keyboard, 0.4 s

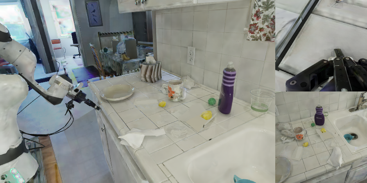R -318 567 1034, 72 69 4, -41 38 83, 0. Camera 460, -3 41 91, 100 8 0

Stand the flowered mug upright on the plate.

> a10 r84 s25 e1 j1
